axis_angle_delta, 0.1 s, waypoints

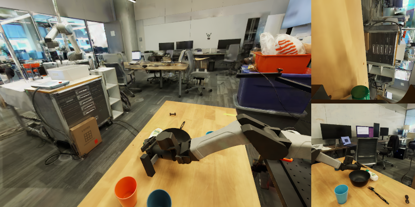R 726 -1 37, 93 -14 -35, 34 -8 94, 48. Camera 445 433 519, 41 -81 -43, -90 -42 -6

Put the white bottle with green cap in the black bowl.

position: 0.3 -0.6 -1.0; rotation: -0.41 0.82 0.39 1.5; gripper: 4.9
